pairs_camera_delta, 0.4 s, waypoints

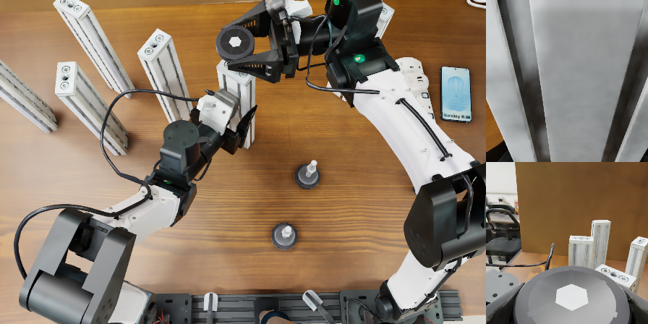R -17 -173 619, -99 15 -4, -16 -94 29, 57. L -6 -118 810, 56 -71 43, 82 54 -19, 60. Camera 911, -2 -31 -95

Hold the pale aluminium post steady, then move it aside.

R: position x=+3 y=-12 z=+11 rotation rx=-1.7 ry=+7.9 rz=+23.5 grip=-13 | L: position x=-1 y=+0 z=+2 rotation rx=-0.7 ry=+0.0 rz=-0.4 grip=-17
